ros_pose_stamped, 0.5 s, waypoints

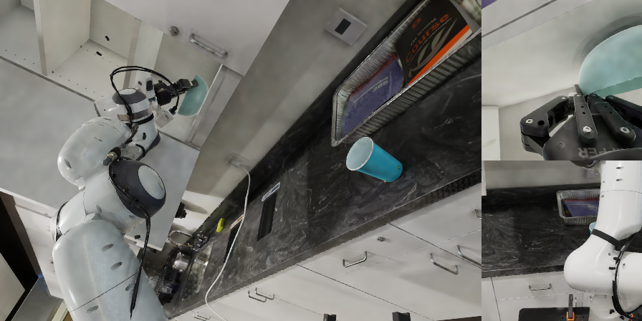R 845 238 586, 80 -5 -60, 23 95 23, 6. Camera 73 -539 541, 57 80 -21, 24 -40 -88
pose: {position: {x: 0.8454, y: 0.2385, z: 0.5864}, orientation: {x: 0.154, y: 0.882, z: 0.052, w: 0.443}}
gripper: {position: 0.0059}

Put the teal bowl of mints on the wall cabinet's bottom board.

pose: {position: {x: 0.8450, y: 0.2390, z: 0.5864}, orientation: {x: 0.151, y: 0.882, z: 0.052, w: 0.443}}
gripper: {position: 0.0402}
